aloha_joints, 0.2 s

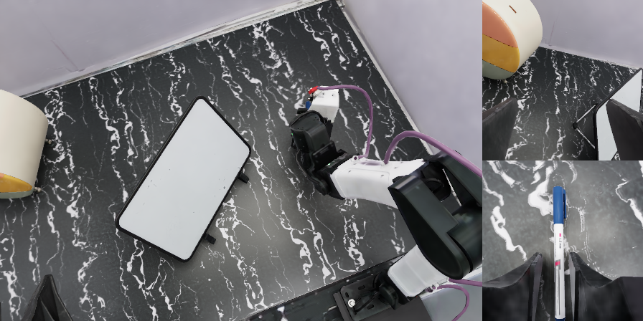R joints 13 101 37 26 32 23, 399 -298 22, 77 -38 -51, -44 -90 1, 30. L joints -21 13 35 -19 -18 -18, 205 270 302, 100 -4 7, -6 -94 33, 89. Camera 107 -20 797, 33 -11 -94, -35 -94 -1
[-0.371, 0.221, 0.604, -0.324, -0.318, -0.306, 1.00, 0.219, 1.769, 0.647, 0.447, 0.566, 0.400, 0.33]

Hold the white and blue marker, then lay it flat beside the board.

[-0.371, 0.221, 0.604, -0.324, -0.318, -0.306, 1.00, 0.223, 1.771, 0.614, 0.482, 0.551, 0.379, 0.33]
